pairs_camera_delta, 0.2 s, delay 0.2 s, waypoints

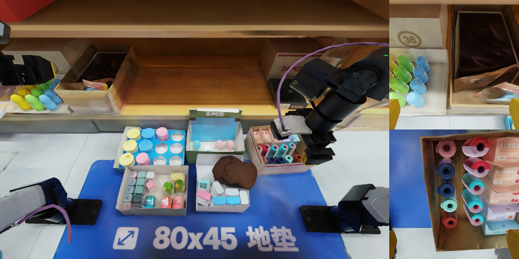R 292 39 474, -5 57 82, -6 -82 57, 93. L -426 -155 428, 0 -33 94, 100 -1 0, 93. Camera 559, 0 -61 -79

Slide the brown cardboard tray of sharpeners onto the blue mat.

R: position x=+8 y=+12 z=-4 rotation rx=-3.0 ry=+1.5 rz=-2.5
